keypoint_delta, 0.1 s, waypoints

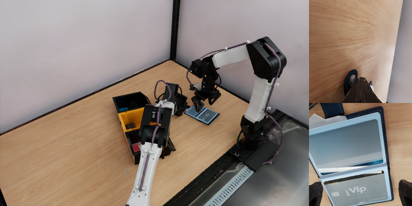R 238 750 872, 0 100 -1, 80 1 60, 84. L 153 783 931, 53 52 67, 36 -85 38, 0. Camera 796, 0 64 77, 100 0 0

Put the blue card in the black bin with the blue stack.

R498494490477495510453495552 L496517493497517492492522485
